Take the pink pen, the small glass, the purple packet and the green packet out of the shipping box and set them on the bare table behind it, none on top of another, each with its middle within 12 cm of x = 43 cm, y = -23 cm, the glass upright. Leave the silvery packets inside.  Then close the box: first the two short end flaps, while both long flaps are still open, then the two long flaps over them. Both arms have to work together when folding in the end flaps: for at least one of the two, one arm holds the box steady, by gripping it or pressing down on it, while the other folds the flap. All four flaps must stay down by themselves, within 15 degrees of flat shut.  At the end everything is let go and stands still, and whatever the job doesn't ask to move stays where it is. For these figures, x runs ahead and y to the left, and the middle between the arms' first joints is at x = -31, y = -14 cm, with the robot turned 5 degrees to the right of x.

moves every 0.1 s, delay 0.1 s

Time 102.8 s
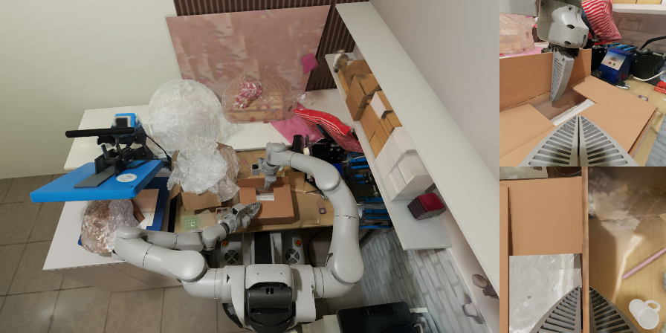C556 R511821431488599499498501600006e571715369 L502811402564540566574491434000e387721332

R500502499
R500502499
R500502499
R500502499
R500502499500500499524 L497495497
R500502499500500499524 L494490494
R501497499500500500519 L489483486502498499516
R503491502 L483479480504496498516
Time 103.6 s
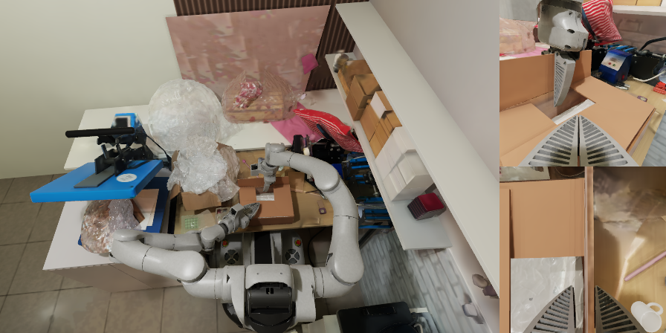C556 R510821430488599499498501600027e570715369 L501809400563540566575491434002e385720328

R503489502 L483483483504496498513e487501460
R502478502499500499500 L482489482507494497536e494505476
R501467501497500499500 L481485481512493496534
R501470504 L484495479508494496519
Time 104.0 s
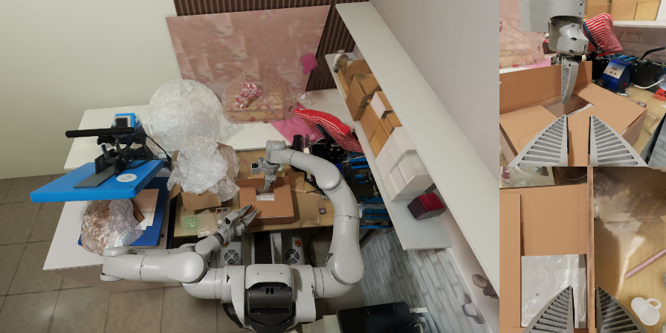C556 R511815429488599496498504600029e570712369 L494803391560532574579494439036e381722316

R501469505500499499500 L489499485504496497516
R502464503499499499500 L494500486503497498514
R502467505499499499500 L495500489502498499508
R504475499497500499500 L499502492
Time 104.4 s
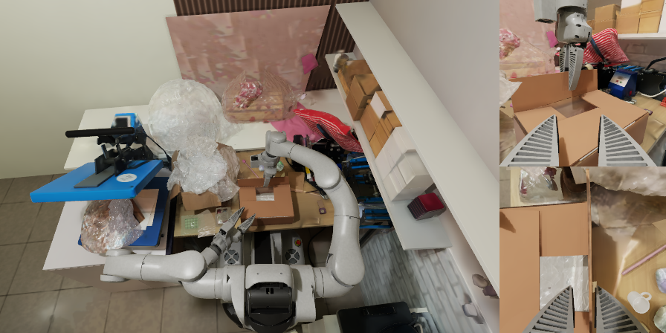C556 R510803428488599492498507600029e568706369 L489801386556524580582496444058e381726315

R504479492495500499500 L500501497
R504489486496499499500 L501500498
R503498482498499499500
R504507478
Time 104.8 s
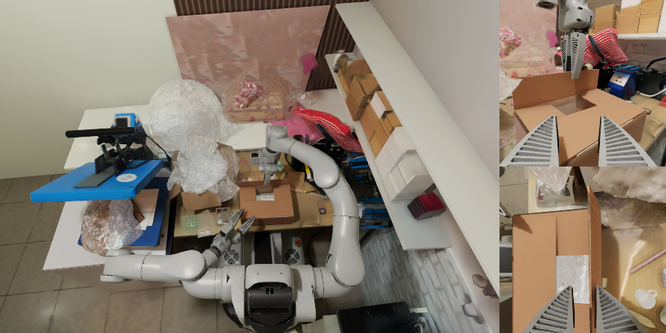C556 R511797423488598486498514599029e568703369 L488802385556524580583495444058e381727315

R505510479e515485496
R504513481e512489497
R504514487
R504512491
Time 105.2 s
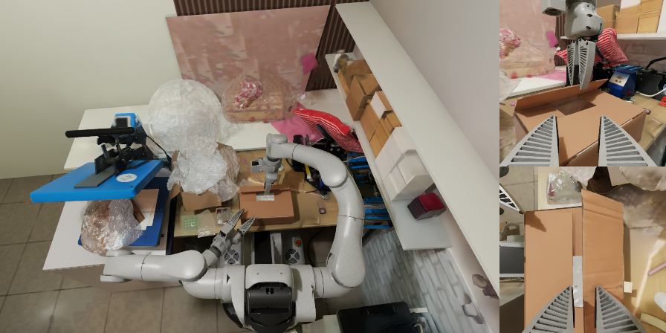C556 R511802415489598485498515599029e573700368 L489802385556524580582496444058e381727315

R503511494
R502511496
R501511497
R501509498
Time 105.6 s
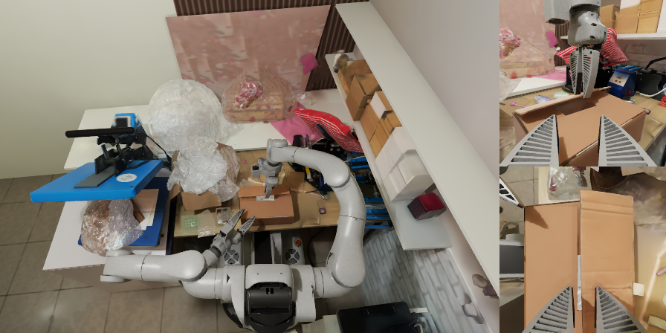C556 R512807412489598485498514599029e575701368 L489802384556524580582496444058e381727315

R501506499
R501505499
R501505499
R501506500
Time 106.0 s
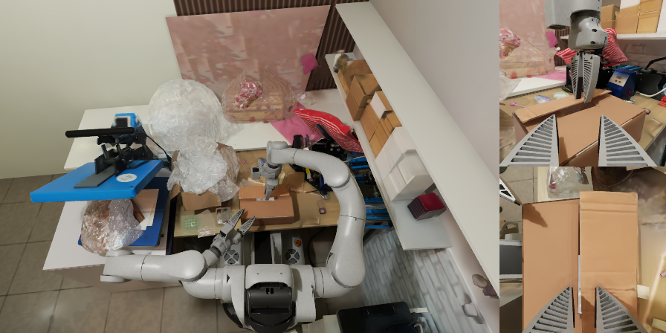C556 R512809411489598485498514599029e575702368 L489802384556524580582496444058e381727315

R501506500
R501506500
R502504500
R502502501
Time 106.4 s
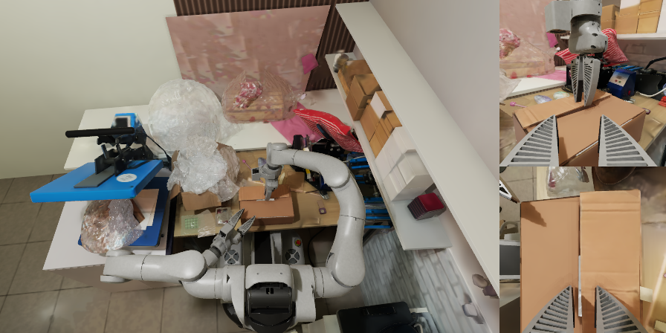C556 R512811411489598485498514599029e576703368 L489802384556524580582496444058e381727315

hold
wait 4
R501494502
R501487502
R501470506500500500515
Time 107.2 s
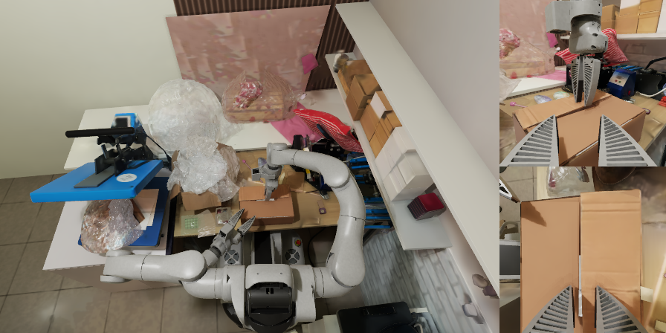C556 R512810411489598485498515599029e575702368 L489802384556524580582496444058e381727315

R500457510500500500515
R499451516501500500528
R498450518502499500521
R498462515502499500518
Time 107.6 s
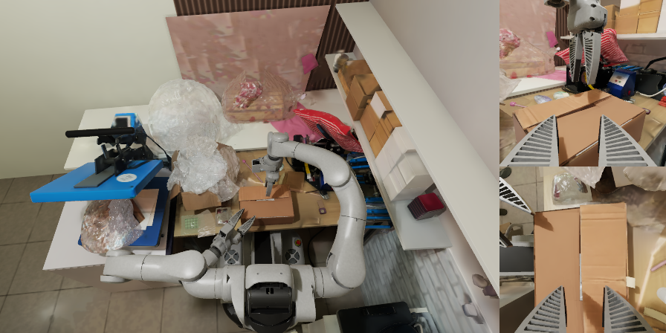C556 R512795414489598484499516599056e574696367 L489802384556524580582496444058e381727315

R498475510502499500509
R499488505501499500505
R499494503
R500498502
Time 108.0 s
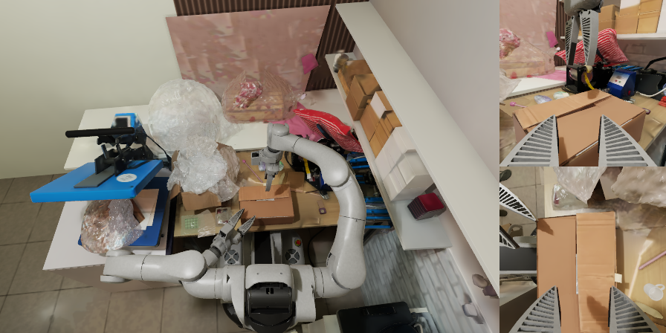C556 R512787417489598485499515599069e572692366 L489802384556524580582496444058e381727315

R500498501
R500498501
R500498501
hold
hold
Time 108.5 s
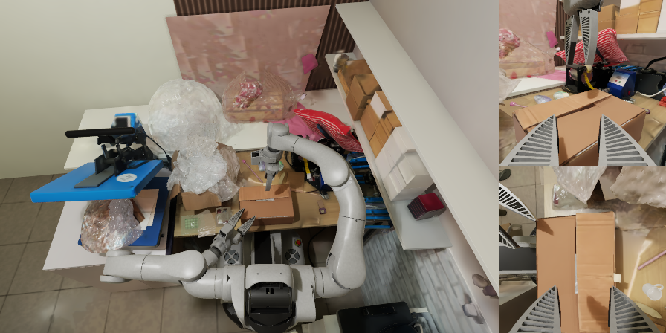C556 R512786417489598485498515599069e572692366 L489802384556524580582496443058e381727315

hold
hold
hold
hold
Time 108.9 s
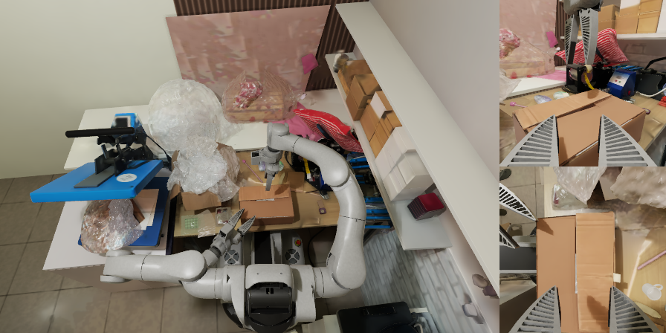C556 R512786417489598485498514599069e572692366 L489802384556524580582496443058e381727315

hold
hold
hold
hold
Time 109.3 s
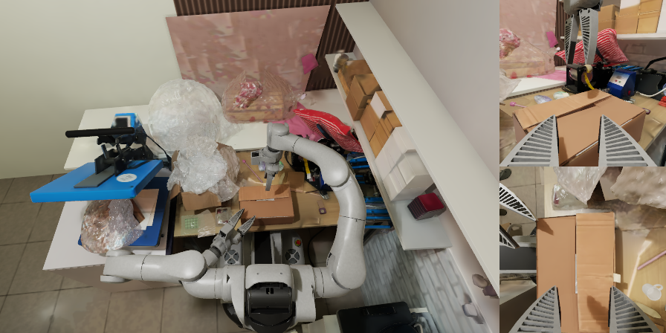C556 R512786417489598485498514599069e572692366 L489802384556524580582496443058e381727315

hold
hold
hold
hold
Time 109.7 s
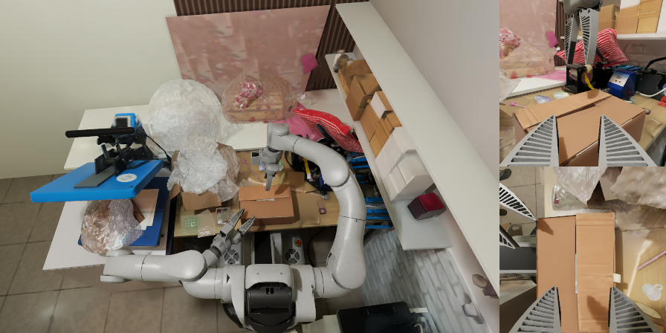C556 R512786417489598485498514599069e572692366 L489802384556524580582496443058e381727315

done
